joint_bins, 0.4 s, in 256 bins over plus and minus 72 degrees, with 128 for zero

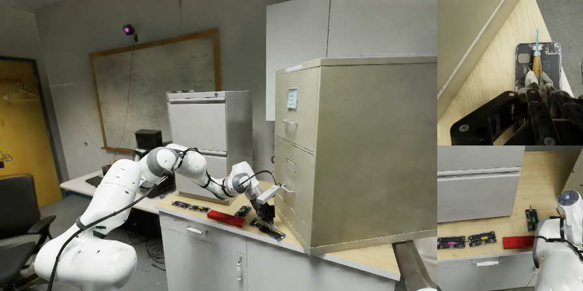R joints 24 51 -44 -88 4 136 -81, 711 -230 26, 4 -49 -87, -95 24 -18, 12. Camera -193 -564 669, 80 56 -23, 57 -82 -4

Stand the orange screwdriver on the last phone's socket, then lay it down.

128 128 128 128 128 128 128 95
